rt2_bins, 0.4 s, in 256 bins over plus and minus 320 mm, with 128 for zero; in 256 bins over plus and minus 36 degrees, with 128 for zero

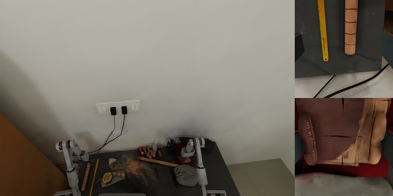R 486 -399 21, 7 -8 -99, 12 -99 9, 73. L 399 351 113, 0 0 -100, -1 100 0, 78. Camera -46 -63 1275, 70 -2 -72, 0 -100 2

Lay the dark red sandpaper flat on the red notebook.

0 128 128 127 128 131 128 0 128 128 128 128 128 128 1
